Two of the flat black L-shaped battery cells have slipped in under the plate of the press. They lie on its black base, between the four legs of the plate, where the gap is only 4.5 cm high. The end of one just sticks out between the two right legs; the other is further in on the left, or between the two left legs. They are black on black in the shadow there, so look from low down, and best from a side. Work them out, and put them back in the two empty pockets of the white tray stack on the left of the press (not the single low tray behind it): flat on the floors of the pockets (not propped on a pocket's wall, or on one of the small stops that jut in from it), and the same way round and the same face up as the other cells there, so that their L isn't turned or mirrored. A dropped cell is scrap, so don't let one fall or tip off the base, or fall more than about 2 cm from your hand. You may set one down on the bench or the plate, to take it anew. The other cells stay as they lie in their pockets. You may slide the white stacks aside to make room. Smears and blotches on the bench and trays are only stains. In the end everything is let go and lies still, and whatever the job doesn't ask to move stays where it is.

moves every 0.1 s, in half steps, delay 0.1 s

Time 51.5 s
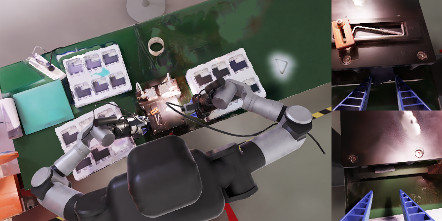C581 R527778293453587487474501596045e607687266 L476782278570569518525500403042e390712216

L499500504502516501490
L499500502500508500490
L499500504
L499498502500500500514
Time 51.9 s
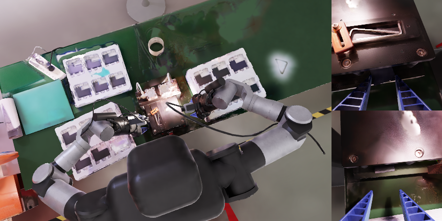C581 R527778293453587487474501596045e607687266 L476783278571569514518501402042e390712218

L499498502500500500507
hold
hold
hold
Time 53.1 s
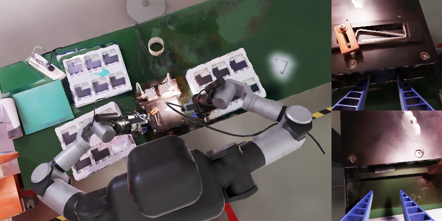C581 R527778293453587487474501596045e607687266 L475781279565574517525500403048e390710220

L503496492492484523500
L505496493492484523500
L504498495492484523500
L505498493492484523500
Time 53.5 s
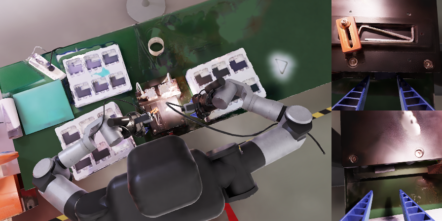C581 R527778293453587487474501596045e607687266 L475781279548586519539499408048e393710226

L503498492492484523500
L502498494492484523500
L503500497495492513500
L505500498
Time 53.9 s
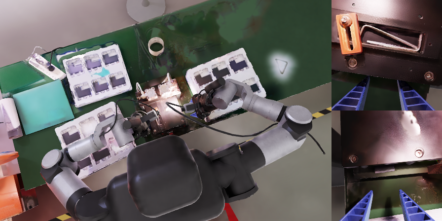C581 R527778293453587487474501596045e607687266 L475781278534592519548500412048e398712232

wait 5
L500504500
L499508502
L501508503
L502508501
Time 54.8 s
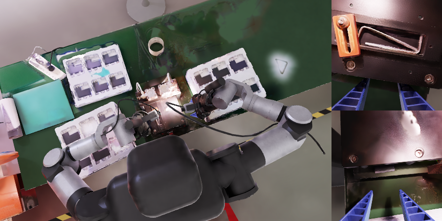C581 R527778293453587487474501596045e607687266 L475782278533593519548501412048e399712232

L503508499
L501508498
L501506498
L500500500
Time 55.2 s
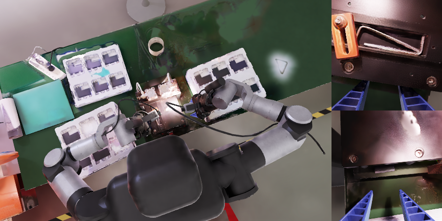C581 R527778293453587487474501596045e607687266 L475783278533592519548501412048e399712232

hold
hold
hold
L500500500500500500478
L500500500500500500478
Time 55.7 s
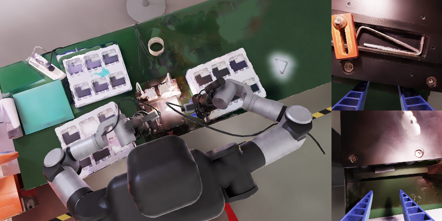C581 R527778293453587487474501596045e607687266 L475783278533592519548500412038e399712232

L499500502500500500488
L499500502500500500489
L490498498500510500489
L480494497500518500489
L461488496502518501490
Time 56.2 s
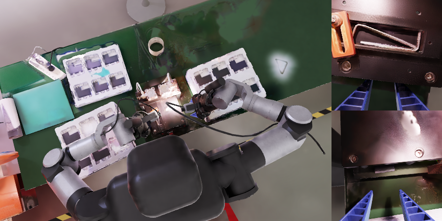C581 R527778293453587487474501596045e607687266 L474783277534593516543500410038e397711232

L451484493503518499490
L443480486501512498490
L440478483
L464484489
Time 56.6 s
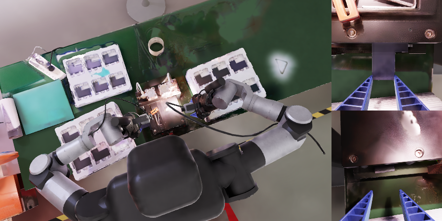C581 R527778293453587487474501596045e607687266 L461779274536593513533500406038e389704227

L477468492
L478448490501502498490
L482426498
L496416501
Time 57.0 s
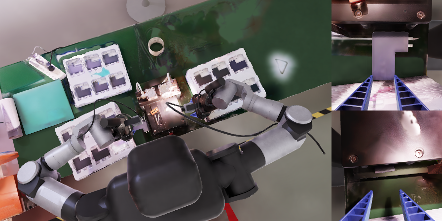C581 R527778293453587487474501596045e607687266 L456770272536593512533499406038e384698223

L503446503e495486502
L501482503e501504498
L503498497
hold
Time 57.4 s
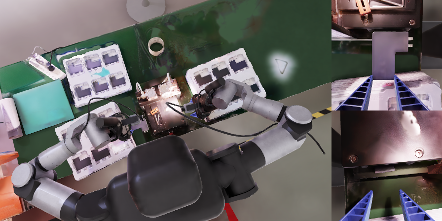C581 R527778293453587487474501596045e607687266 L456764272536592513533500406038e383695223

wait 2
L493500502500484500490
L485500501500468500490
L481498500500462500490
L483496500500462500490
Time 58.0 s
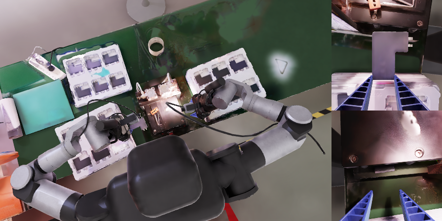C581 R527778293453587487474501596045e607687266 L454763273533592520551500414038e382695221

L481498500500464500490
L479498499500464500490
L479498499500462500490
L480498501502462501490
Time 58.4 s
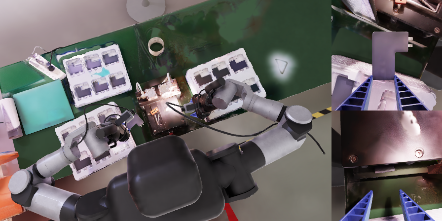C581 R527778293453587487474501596045e607687266 L450763273527592527570500429038e381696217

L481500500500462500490
L481498500500462500490e505520487
L483498500500464500490e507524488
L484498498501464498490
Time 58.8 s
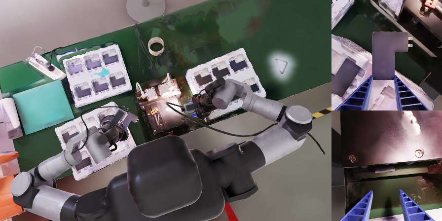C581 R527778293453587487474501596045e607687266 L445763273516593534589501455038e382699215

L481498500501462498490
L481500500500462500490
L482500502500464500490
L483498500500464500490
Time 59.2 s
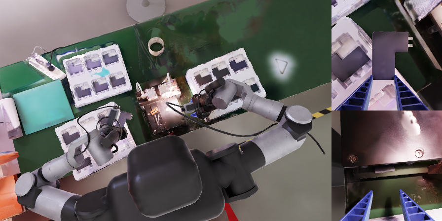C581 R527778293453587487474501596045e607687266 L441763273508592537598500479038e383702214

L481498500500462500490
L483500500500462500490
L480500501500462500490
L480500501501462498490e501494515
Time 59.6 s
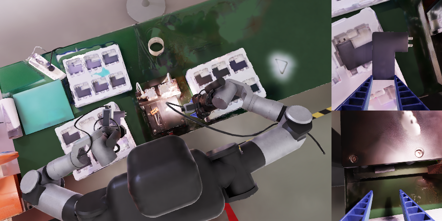C581 R527778293453587487474501596045e607687266 L436763273496593538599500511038e385705216

L478500503502462501490e500486519
L478500501499464502490
L480502501500462500490
L480502503500462500490
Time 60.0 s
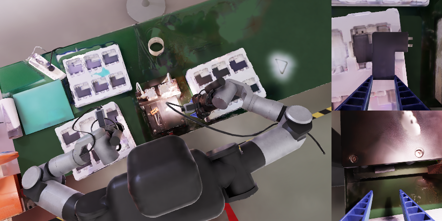C581 R527778293453587487474501596045e607687266 L432763273485592535592500539038e386704220

L478502501500462500490e500482523
L478500503500460500490e497474526
L475500504499462502490
L478502501500462500490
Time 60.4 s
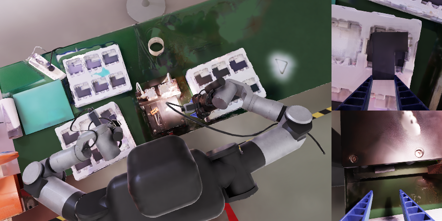C581 R527778293453587487474501596045e607687266 L427763273476593529577500564038e387703224

L478502501500462500490e501486520
L478502501500462500490e497470526
L475500504501462503490
L478502503499462502490
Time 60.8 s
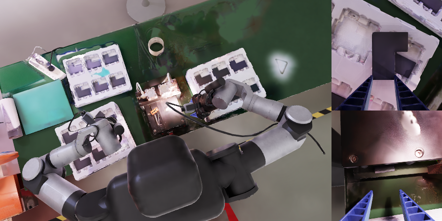C581 R527778293453587487474501596045e607687266 L423763273469592522556500583038e388701227

L478502501500462500490
L476500502500462500490
L475502499499462502490e498474516
L476502502499460502490e500476517
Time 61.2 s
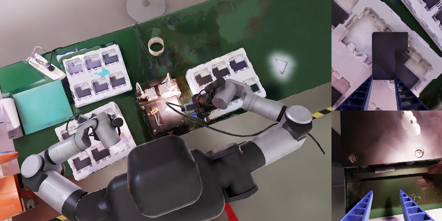C581 R527778293453587487474501596045e607687266 L419764273464593511530500595038e388698230

L478502503499462502490
L478502503500462500490
L478500501500462500490
L476500502502460501490e496476511
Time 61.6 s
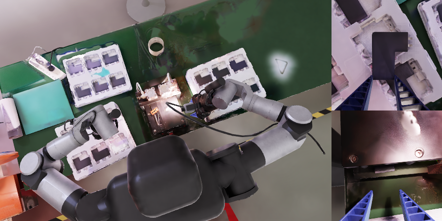C581 R527778293453587487474501596045e607687266 L415764273463593501502500600038e388695233

L476502502501460503490e496474511
L478504503499462502490
L485510501500466500490
L489512500500472500490
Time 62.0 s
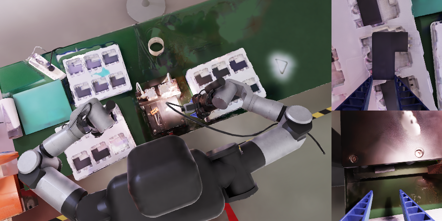C581 R527778293453587487474501596045e607687266 L411765273463592491475500597038e388692235

L494512498500480500490e498478510
L496510501500482500490e496470511
L489508502499484502490
L492512499500482500490
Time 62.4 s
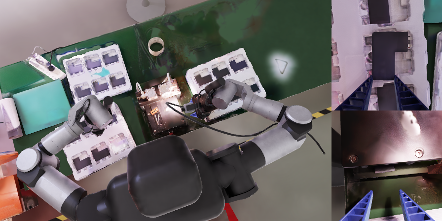C581 R527778293453587487474501596045e607687266 L410767273465593486463500593038e388690236

L496512499500484500490
L498506499500492500490e499480508
Le499478508
L495498502
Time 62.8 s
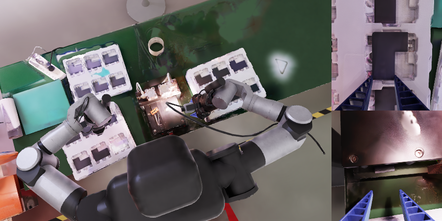C581 R527778293453587487474501596045e607687266 L409769273466593483456500590038e389689237

hold
hold
hold
hold
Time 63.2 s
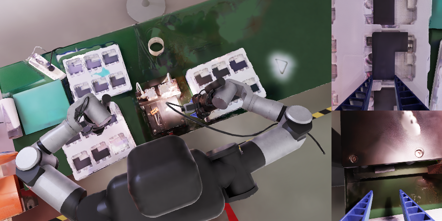C581 R527778293453587487474501596045e607687266 L409769273466592483456500590038e389688237

L501502503
L505504504
L507506505
L503506503500498500490e502474511
L502506501e502468513
